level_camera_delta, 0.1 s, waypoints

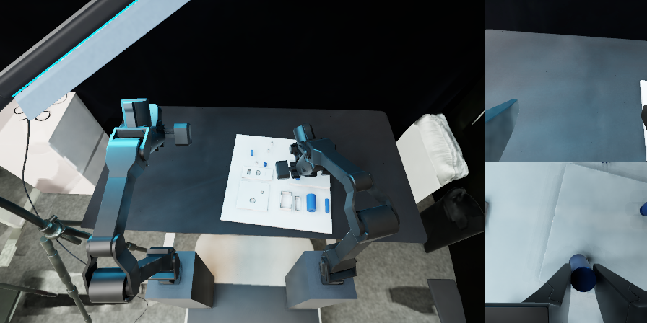R 188 809 460, -3 97 25, 100 0 10, 13. L -246 583 486, 0 63 78, 100 0 0, 86. Camera 867, -2 84 54, 100 2 0

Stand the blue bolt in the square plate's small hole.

R500485500500500499487 L500500500500500500500
